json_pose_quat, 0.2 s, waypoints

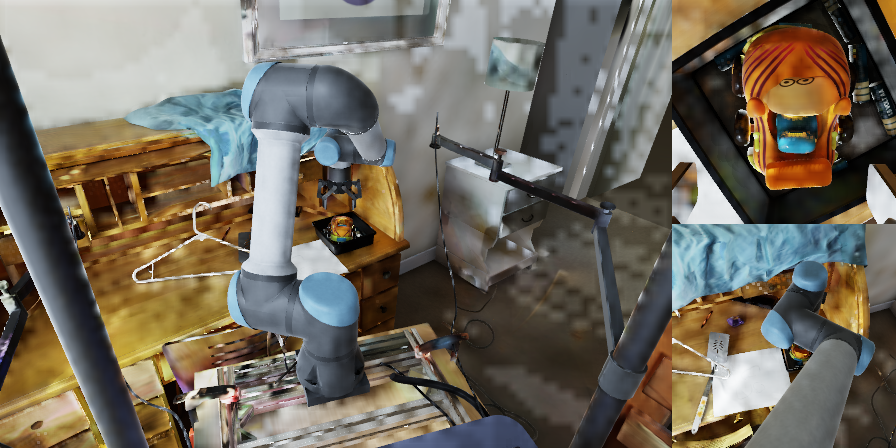R 575 -187 138, 0 0 -100, -29 -96 0, 85. Camera -622 163 816, 83 -23 -51, -27 -96 0
{"arm": {"position": [0.575, -0.187, 0.138], "rotation": [0.002, 0.989, -0.149, 0.001], "gripper": 0.085}}

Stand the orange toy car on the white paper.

{"arm": {"position": [0.575, -0.189, 0.127], "rotation": [0.001, 0.989, -0.150, 0.001]}}
